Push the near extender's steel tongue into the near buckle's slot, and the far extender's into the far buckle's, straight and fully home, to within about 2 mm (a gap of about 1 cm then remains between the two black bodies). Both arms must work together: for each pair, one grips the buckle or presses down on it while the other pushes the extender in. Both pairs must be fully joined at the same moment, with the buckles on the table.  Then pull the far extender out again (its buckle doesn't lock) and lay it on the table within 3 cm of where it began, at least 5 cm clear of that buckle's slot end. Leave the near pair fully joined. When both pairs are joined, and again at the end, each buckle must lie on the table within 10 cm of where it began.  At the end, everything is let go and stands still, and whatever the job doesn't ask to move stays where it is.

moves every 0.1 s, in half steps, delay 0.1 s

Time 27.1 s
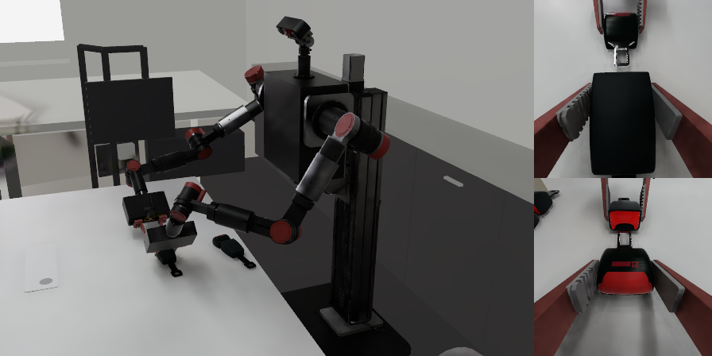C520 R408712678536557426410500456050e437666777 L418712657471571564591500541050e509665595 E500545

R509500478
R511500477
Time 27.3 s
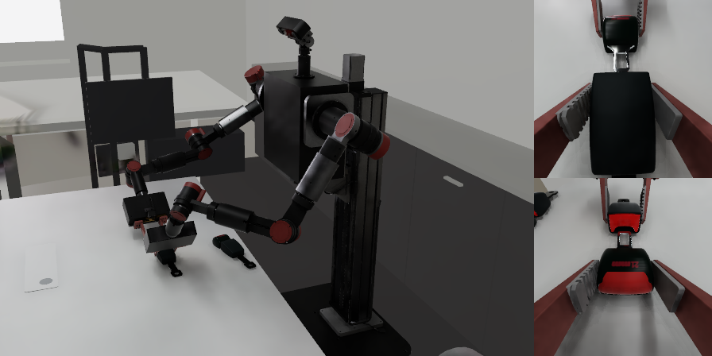C520 R409712676536556426410500456050e437666775 L418712657471571564591500541050e509665595 E500545

R513498477
R511500478
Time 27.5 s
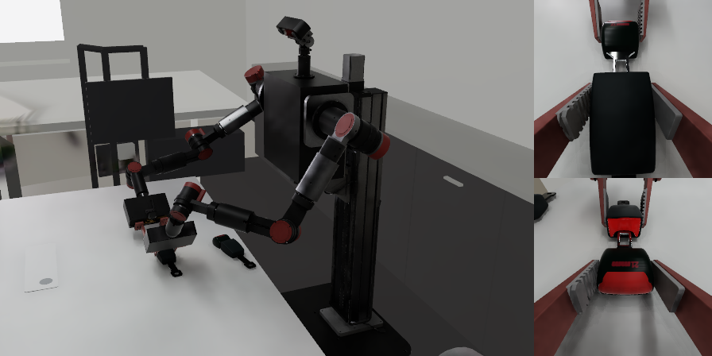C520 R410712673536557426410500456050e438666774 L418712657471571564591500541050e509665595 E500545

R511500478
R510500480
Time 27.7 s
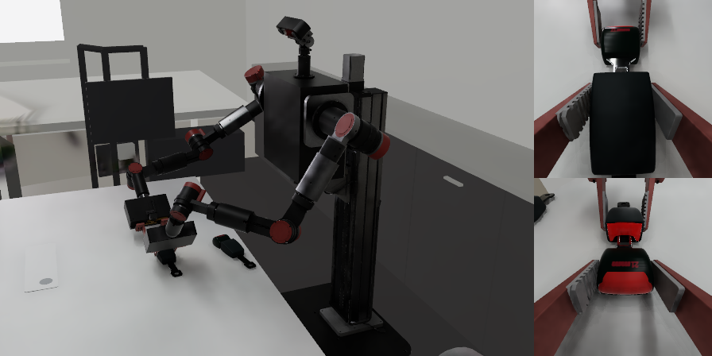C520 R412712671536557426410500456050e438665772 L418712657471571564591500541050e509665595 E500545

R509500484
R508500486
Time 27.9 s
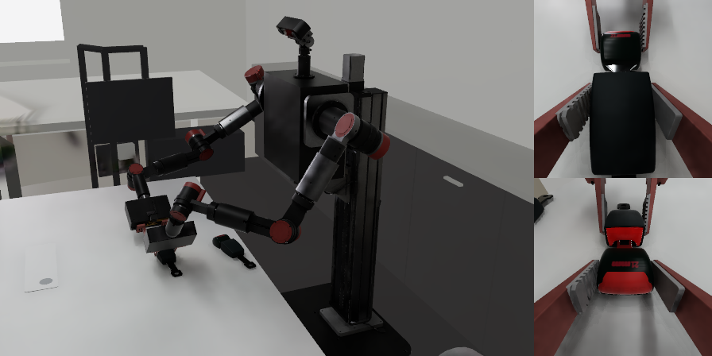C520 R412712669536556426410500456050e439665771 L418712657471571564591500541050e509665595 E500545

R507500488
R506500491
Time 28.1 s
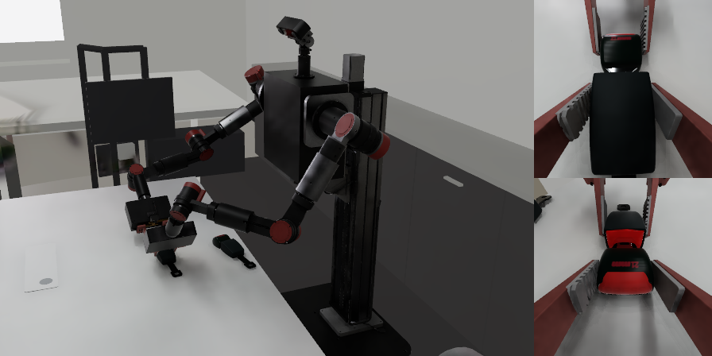C520 R413712668536557426410500457050e439665770 L418712656471571564591500541050e509665595 E500545

R506500491
R502500494
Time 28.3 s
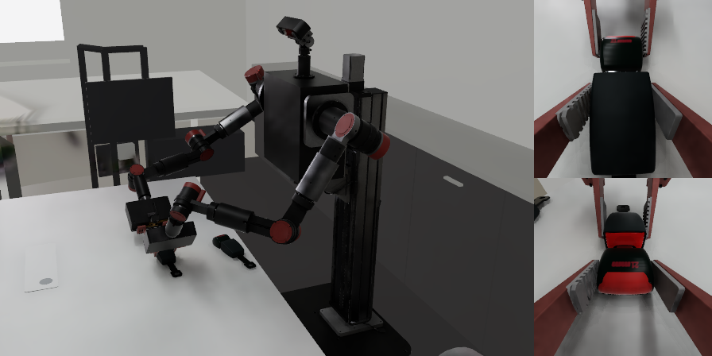C520 R413712667536557426410500457050e439665769 L418712656471571564591500541050e509665595 E500545

hold
hold
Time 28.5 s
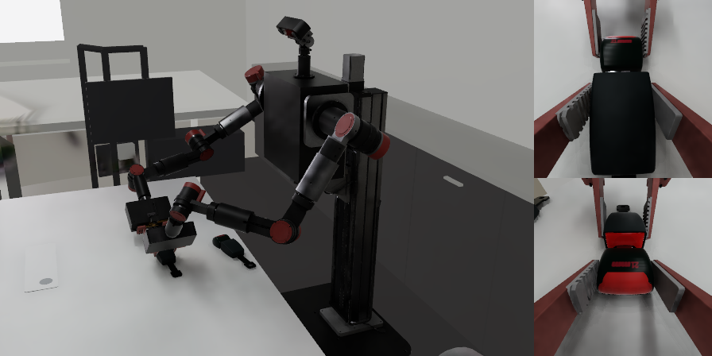C520 R413712667536557426410500457050e439665769 L418712656471571564591499541050e509665595 E500545

hold
R499500508
R493500517
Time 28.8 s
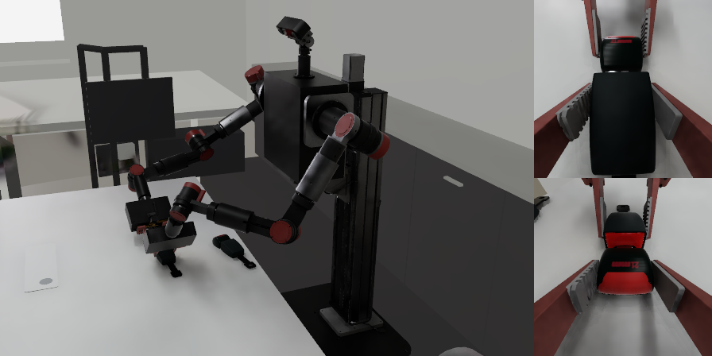C520 R413712667535557426410500457050e439665769 L418712656471571564591500541050e509665595 E500545

R487500527
R483498536
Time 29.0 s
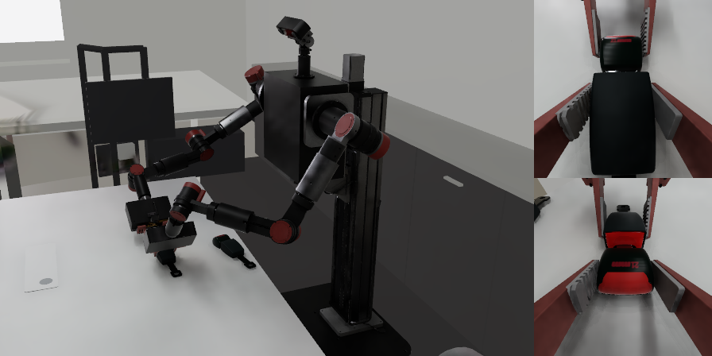C520 R413712668536557426410500457050e439665770 L418712657471571564591500541050e509665595 E500545

R478498545
R477498547
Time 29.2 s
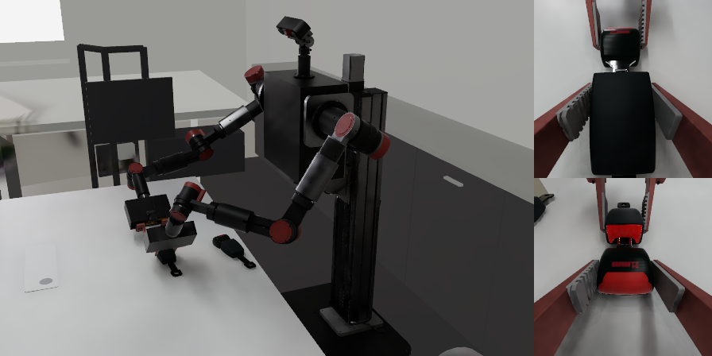C520 R411712672536557426410500456050e438666773 L418712657472571565591500540050e509665595 E500545

R476492561
R476486572
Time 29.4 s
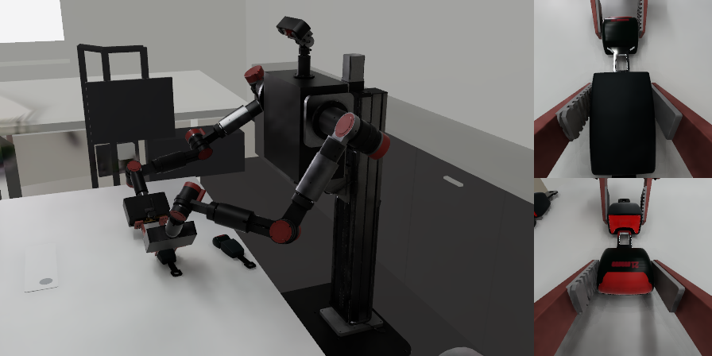C520 R409712678536557426410500456050e437666777 L418712657472571565591500540050e509665595 E500545

R478490588 L500498500500502500521
R480492600 L500498500500502500521
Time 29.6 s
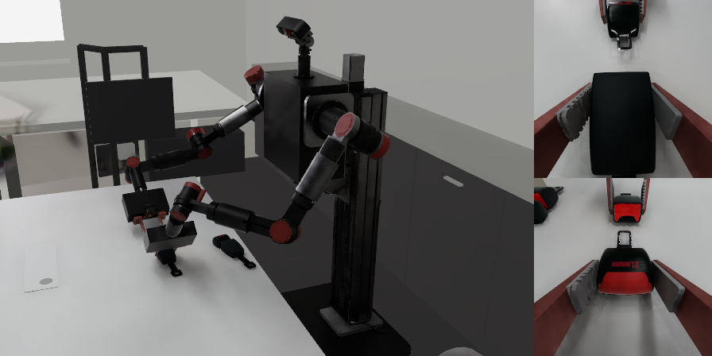C520 R406712687536558427410500456050e437667783 L418712657472571565591500540051e509665595 E500545

R482498598500498500490 L500498500500500500517
R484500593 L500500500500500500505
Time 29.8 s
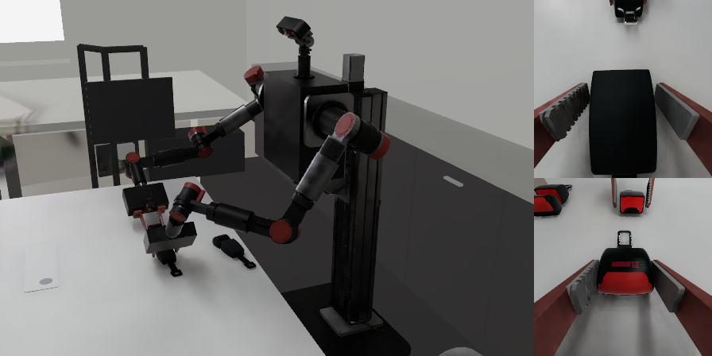C520 R404711697536558427410500456050e437668790 L419712657472571565592500540067e509665595 E500545

R488502579
R489506571
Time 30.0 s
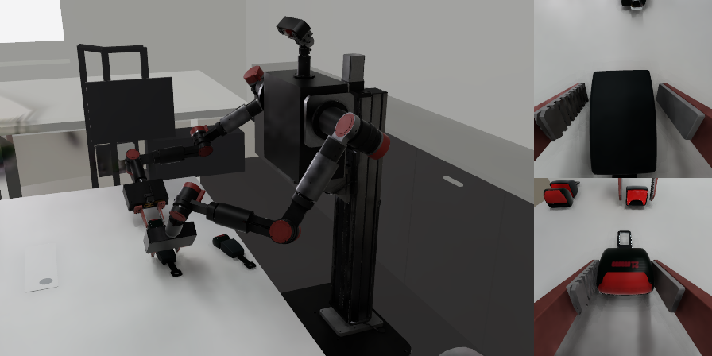C520 R403711707537558427410500455050e437669795 L418712657472571565592500540070e509665595 E500545

R490508556
R494508543
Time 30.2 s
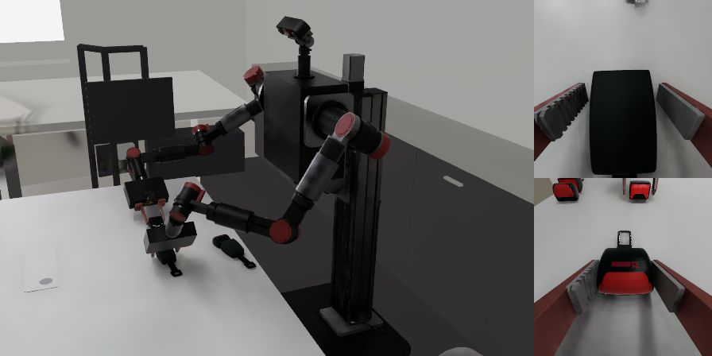C520 R402712714537558427410500455050e437669799 L418712657472571565592500540070e509665595 E500545

R497506529
R497508518
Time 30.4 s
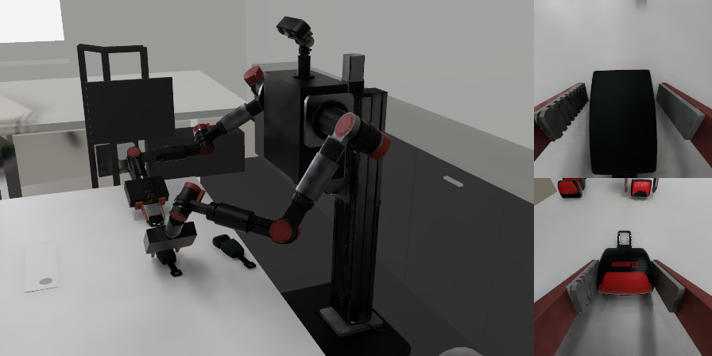C520 R401712717537557427411500455050e437669802 L419712657472571565592500540070e509665595 E500545

R500504506
hold
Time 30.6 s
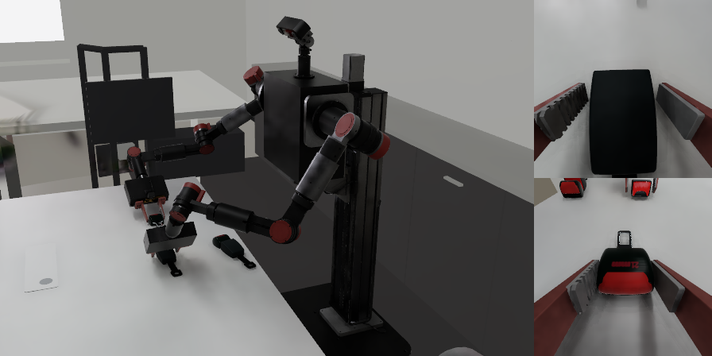C520 R401712719537557426410500455050e437669802 L419712657472571565592500540070e509665595 E500545

hold
hold
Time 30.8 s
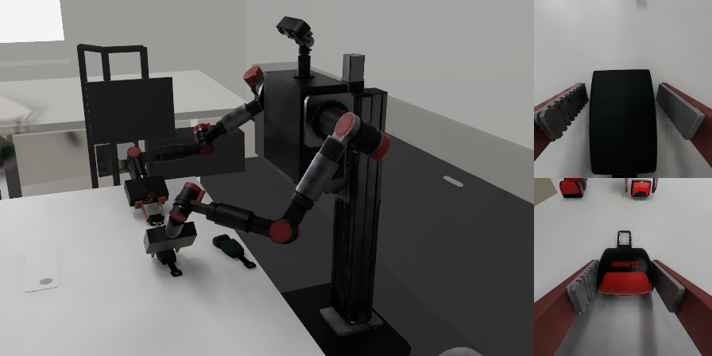C520 R401712719536557426410500456050e437669802 L419712657472571565592500540070e509665595 E500545

R499498502500500500521
R500498500500500500521
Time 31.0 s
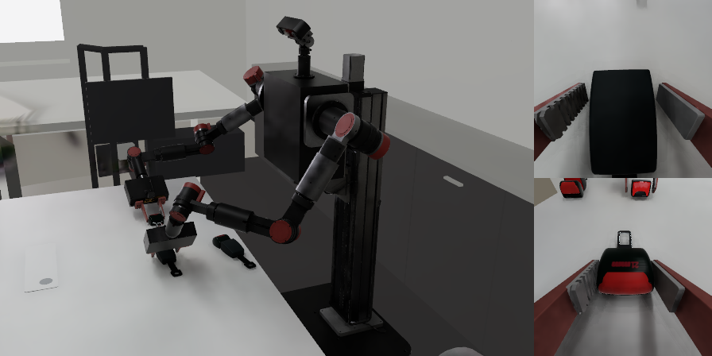C520 R401712719536557426410500456051e437669803 L419712657472571565592500540070e509665595 E500545

R499492504500500500517 L501492496
R498486506500500500505 L502486494
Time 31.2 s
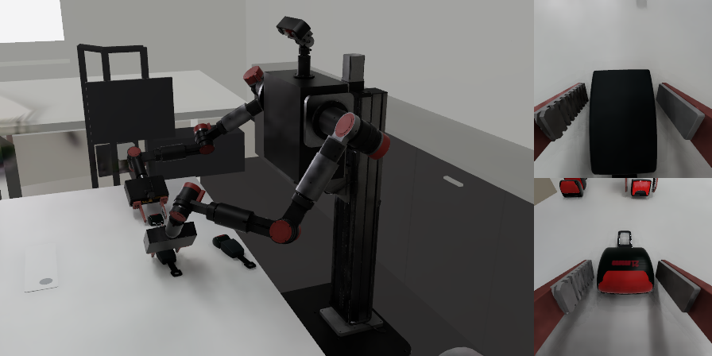C520 R401712719537557426410500456067e437669803 L419712657472571565592500540070e509665595 E500545

R492464514 L506462485
R487442523 L511442477
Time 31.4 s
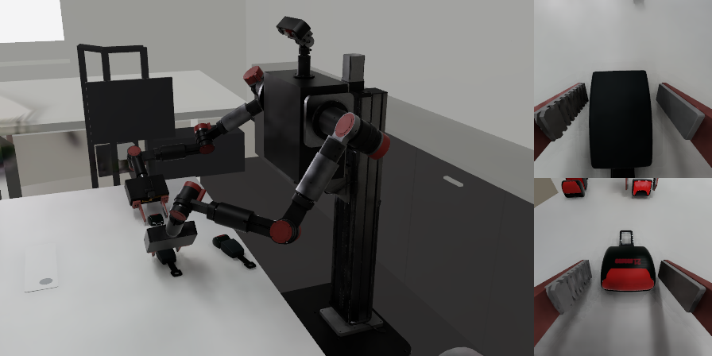C520 R401711720537557427411500455070e437669804 L419710656472571565592500540070e509665594 E500545

R485434526 L511438472
R488434525 L511438472
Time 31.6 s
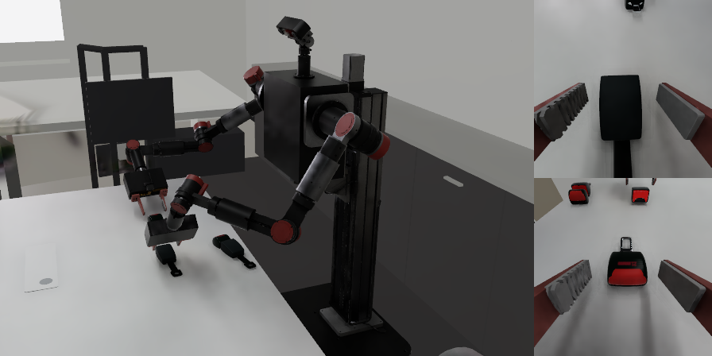C520 R399705723537558427411501455070e436667805 L421704654472571565592500540070e509664591 E500545

R490450520 L508452480
R492466514 L506466485
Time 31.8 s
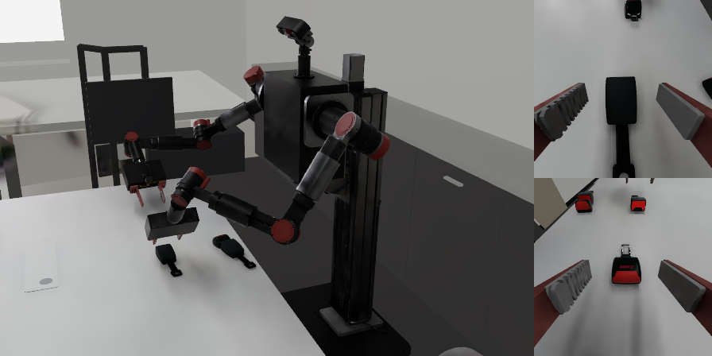C520 R398699726537558427411500455070e435666807 L422698651472571565592500540070e509662588 E500545

R495482507 L503482493
R499496502
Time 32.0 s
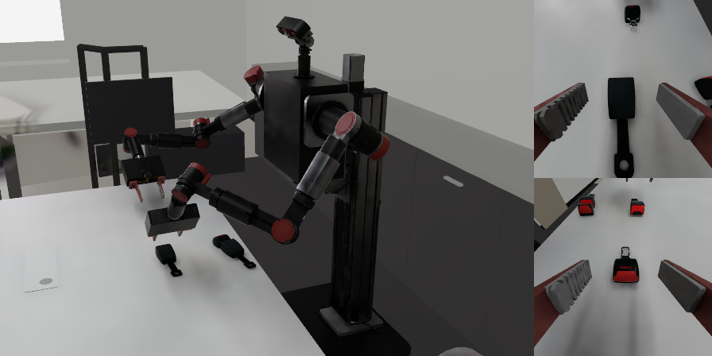C520 R398696727537558427411500455070e434665807 L422695650472571565592500540070e509661587 E500545

hold
hold
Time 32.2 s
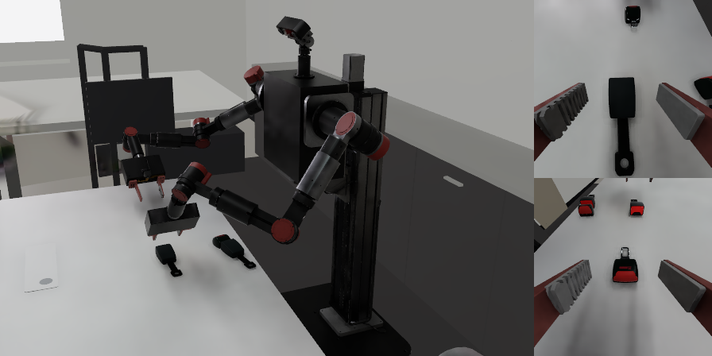C520 R397696727537558427411500455070e434665807 L422694650472571565592500540070e509661587 E500545

hold
hold
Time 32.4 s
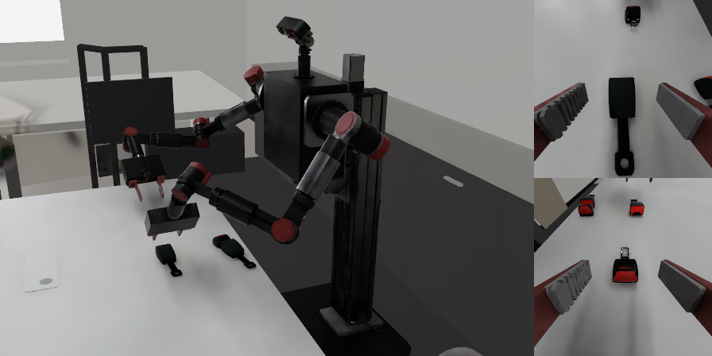C520 R397696727537558427411500455070e434665807 L422694650472571565592500540070e509661587 E500545

hold
hold
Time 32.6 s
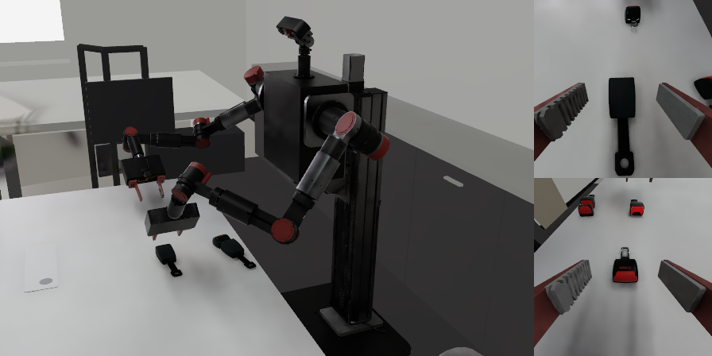C520 R397695727537558427411500455070e434665807 L422694650472571565592500540070e509661587 E500545

hold
hold
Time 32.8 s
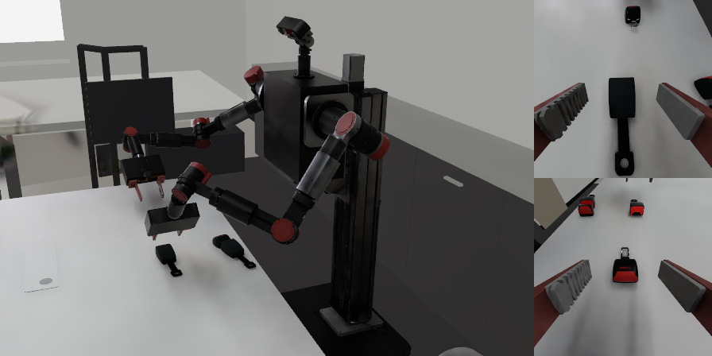C520 R397695727537558427411500455070e434665807 L422694650472571565592500540070e509661587 E500545

hold
hold
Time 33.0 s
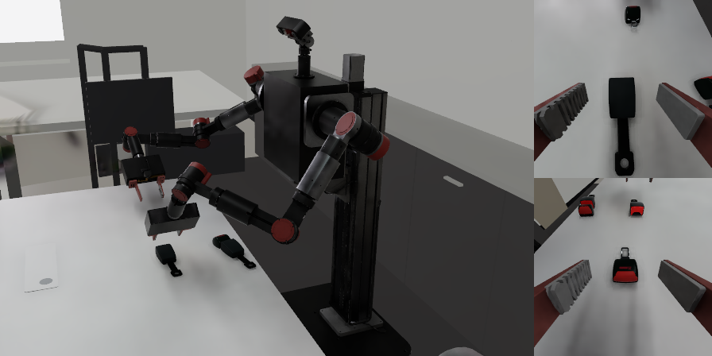C520 R397695727537558427411500455070e434665807 L422694650472571565592500540070e509661587 E500545

hold
hold
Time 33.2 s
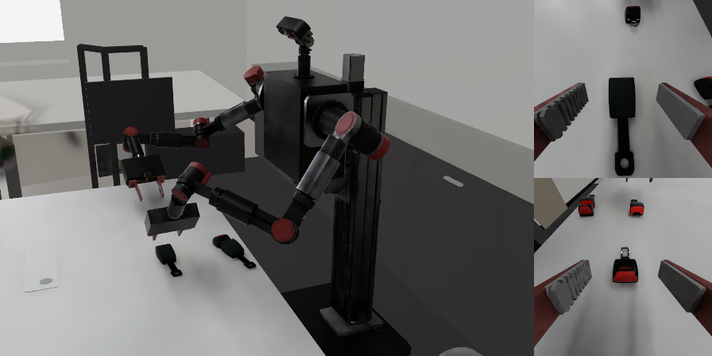C520 R397695727537558427411500455070e434665807 L422694650472571565592500540070e509661587 E500545

done
